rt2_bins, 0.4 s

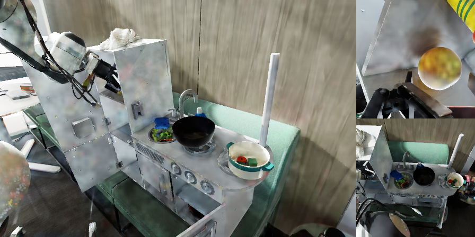R 738 -120 628, 25 -78 -57, 82 -15 55, 78. Camera -162 -318 880, 90 -2 -43, -3 -100 0

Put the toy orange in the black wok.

0 130 120 122 128 128 129 35
